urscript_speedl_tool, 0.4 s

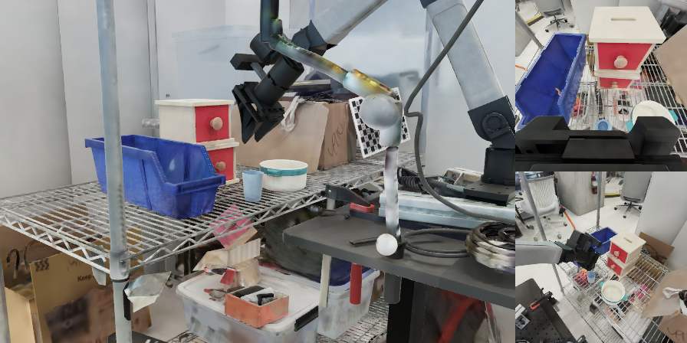R -12 138 1067, -57 70 44, 62 2 79, 42. Camera 283, 0 20 98, 100 0 0

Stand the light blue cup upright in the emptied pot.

speedl(in_tool([-0.020, 0.001, 0.023, 0.00, -0.04, -0.01]), a=5)
rq_move(108)
